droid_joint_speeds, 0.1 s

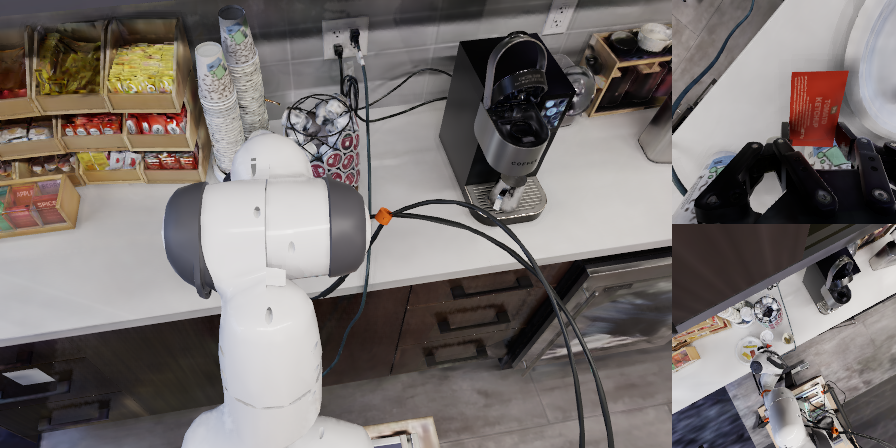R joints -12 17 9 -139 -43 162 79, 519 -11 56, 17 -16 -97, 68 73 0, 47. Camera -147 -64 1078, 58 -6 -81, -12 -99 -1

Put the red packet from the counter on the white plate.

[0.18, -0.11, 0.11, 0.06, 0.23, -0.36, 0.60, 0.91]
